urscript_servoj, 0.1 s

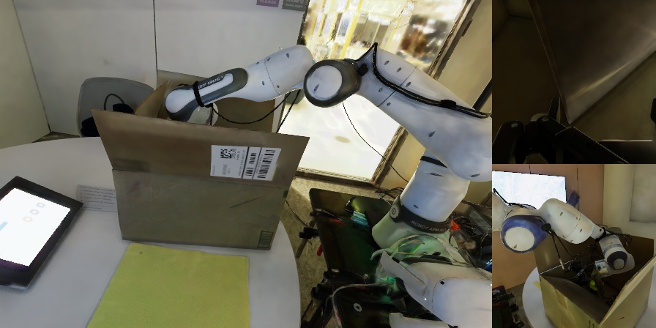R joints -25 69 15 -60 15 59 -72, 487 -29 199, -76 59 -27, -30 6 95, 87. Camera 467 527 628, 1 -86 -52, -98 -10 15
servoj([-0.4381, 1.1960, 0.2587, -1.0399, 0.2668, 1.0287, -1.2636])
rq_move(0)

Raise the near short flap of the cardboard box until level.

servoj([-0.4642, 1.0417, 0.2616, -1.1957, 0.3209, 1.0837, -1.2209])
